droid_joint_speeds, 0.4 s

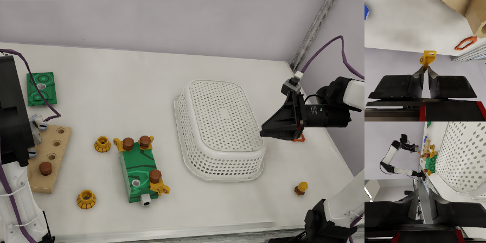R joints -16 88 57 -66 -75 -21, 240 -202 188, 23 94 -26, 18 -30 -94, 31. L joints 18 98 66 -58 -21 92, 256 485 77, -11 33 -94, -96 -27 2, 11. Camera -249 190 731, 66 -24 -71, -15 -97 19

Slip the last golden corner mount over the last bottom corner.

[0.00, 0.00, 0.00, 0.00, 0.00, 0.00, 0.66, 0.00, 0.00, 0.00, 0.01, 0.00, 0.00, 1.00]
